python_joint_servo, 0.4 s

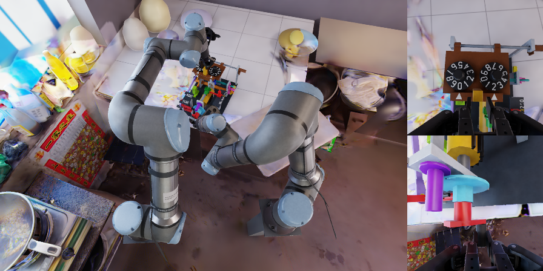R joints -35 -116 -128 7 79 -278, 487 56 36, 46 32 -83, -39 -77 -51, 17. L joints -102 -122 -69 -65 86 14, 723 -5 233, 23 -12 -96, -46 -89 0, 27. Camera -122 18 1068, 47 0 -89, -4 -100 -2
right.servo_j([-0.618, -2.018, -2.241, 0.114, 1.386, -4.845])
right.gripper.move(0.017)
left.servo_j([-1.787, -2.123, -1.199, -1.136, 1.507, 0.243])
left.gripper.move(0.027)

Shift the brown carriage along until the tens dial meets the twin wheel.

right.servo_j([-0.615, -2.030, -2.225, 0.109, 1.382, -4.841])
right.gripper.move(0.000)
